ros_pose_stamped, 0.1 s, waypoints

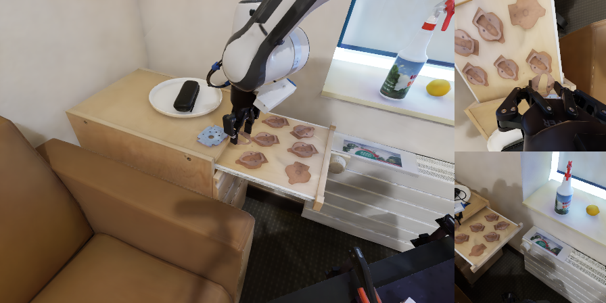R 581 232 31, -3 1 -100, -57 82 2, 62. Camera 45 432 492, 70 -21 -68, -24 -97 5
pose: {position: {x: 0.5805, y: 0.2317, z: 0.0306}, orientation: {x: 0.301, y: -0.953, z: -0.009, w: 0.013}}
gripper: {position: 0.0619}

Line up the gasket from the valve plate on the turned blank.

pose: {position: {x: 0.5369, y: 0.1812, z: 0.0314}, orientation: {x: 0.048, y: -0.999, z: -0.008, w: 0.009}}
gripper: {position: 0.0455}
